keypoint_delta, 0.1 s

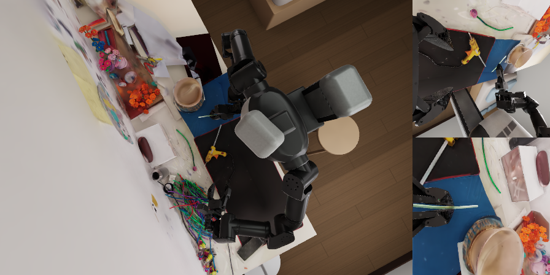R 32 1430 210, -63 78 -4, -9 -2 100, 5. L 82 1326 -179, 18 49 85, 76 -62 20, 85. Camera 1484, 0 100 5, 100 0 0

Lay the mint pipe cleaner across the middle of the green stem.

R464492458506502493504503484 L500500500500500500500500500
